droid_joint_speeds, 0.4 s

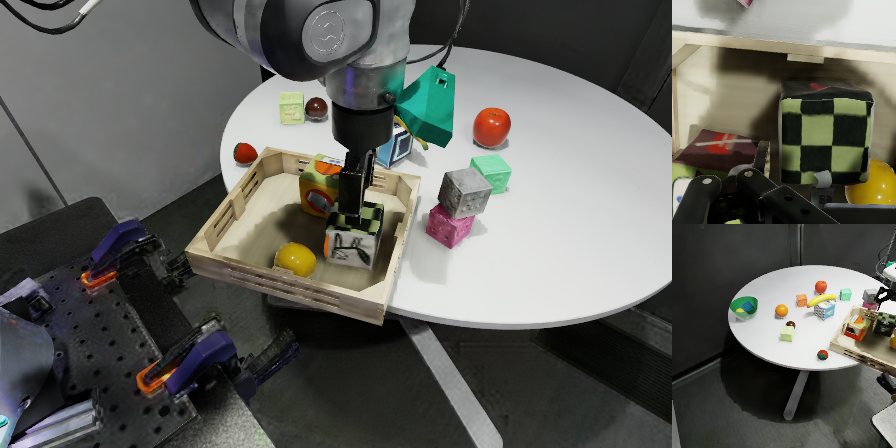R joints -21 16 11 -142 -8 159 -128, 469 -77 109, 1 -1 -100, -82 -58 0, 88. Camera 156 -381 498, 47 53 -70, 75 -66 0

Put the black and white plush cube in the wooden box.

[0.00, -0.09, 0.00, -0.01, 0.06, -0.08, -0.06, 0.00]
